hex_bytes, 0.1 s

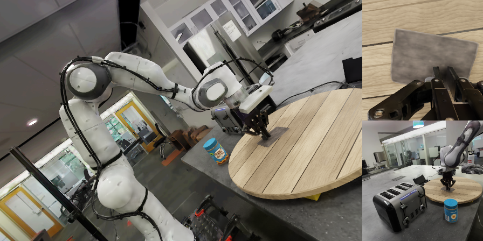R 136 362 712, 2 100 -5, -94 0 -34, 15. Camera 432, -12 15 98, 78 62 0

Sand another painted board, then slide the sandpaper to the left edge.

8098407FE7FA80080ED5D
